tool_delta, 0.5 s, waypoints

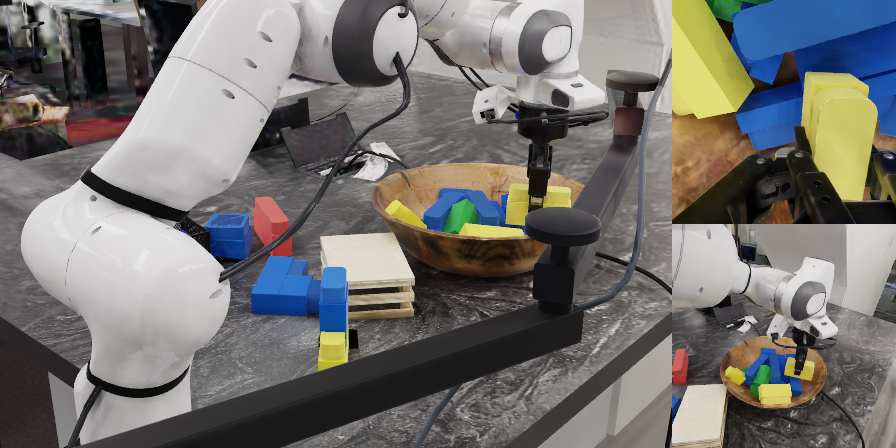R 307 480 1272, -1 100 -1, 22 1 97, 32. Camera 558, 0 37 93, 100 1 0

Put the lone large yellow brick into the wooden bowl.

R495507518499500502468
